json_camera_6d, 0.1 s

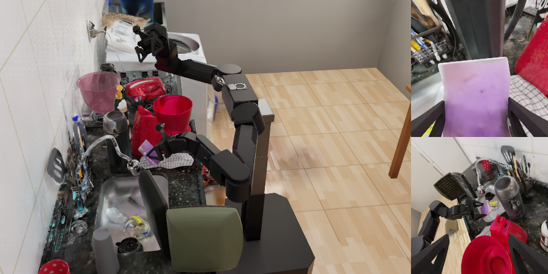R -258 -352 1907, -9 83 -54, -81 26 52, 74. L -222 63 1814, -85 29 44, 32 -39 86, 71. Base. Camera 1317, 0 -83 -56
{"right": {"position": [-0.258, -0.352, 1.907], "rotation": [-0.577, -0.487, -0.656, -0.812, 0.257, 0.523], "gripper": 0.074}, "left": {"position": [-0.222, 0.063, 1.814], "rotation": [-0.426, -0.872, -0.240, 0.317, -0.392, 0.864], "gripper": 0.071}, "base": [0.000, 0.000, 0.000]}

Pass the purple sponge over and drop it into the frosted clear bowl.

{"right": {"position": [-0.257, -0.352, 1.907], "rotation": [-0.577, -0.487, -0.656, -0.812, 0.258, 0.524], "gripper": 0.075}, "left": {"position": [-0.222, 0.029, 1.811], "rotation": [-0.362, -0.906, -0.218, 0.360, -0.352, 0.864], "gripper": 0.054}, "base": [0.000, 0.000, 0.000]}
